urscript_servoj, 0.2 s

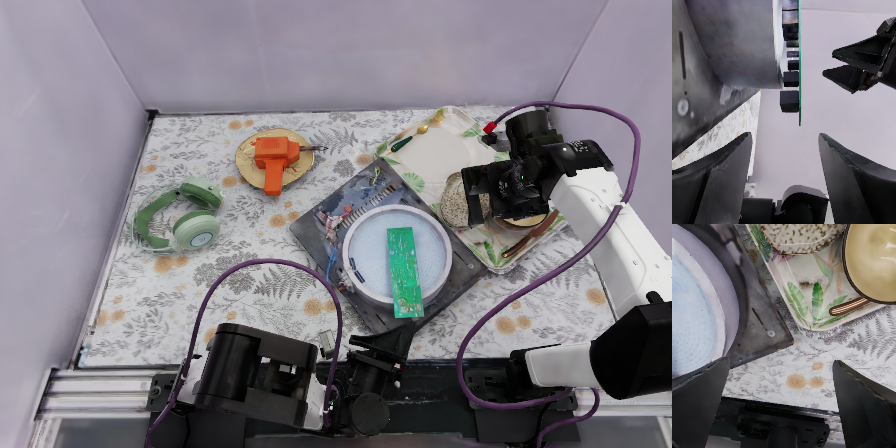R joints 8 79 73 -60 -1 0, 286 -261 180, 40 6 -91, 15 -99 0, 84. L joints -101 119 34 73 -78 -105, 91 -88 91, 93 -37 -5, 6 3 100, 54. Camera -127 25 847, 51 2 -86, 0 -100 -2
servoj([0.1381, 1.3834, 1.2796, -1.0401, -0.0221, -0.0047]) # right
rq_move(2) # right
servoj([-1.7574, 2.0708, 0.5868, 1.2673, -1.3651, -1.8379]) # left
rq_move(93) # left

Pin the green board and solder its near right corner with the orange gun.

rq_move(1) # right
servoj([-1.7573, 2.0556, 0.5844, 1.2908, -1.3668, -1.8260]) # left
rq_move(92) # left
